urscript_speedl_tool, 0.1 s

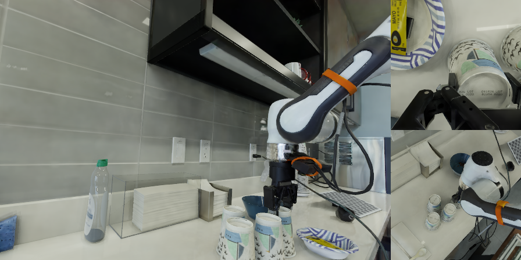R 261 195 570, 1 100 0, -81 1 -58, 64. Camera 283, -1 -8 100, 100 -6 0

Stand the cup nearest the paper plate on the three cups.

speedl(in_tool([0.001, 0.000, -0.052, 0.00, 0.00, 0.00]), a=5)
rq_move(72)
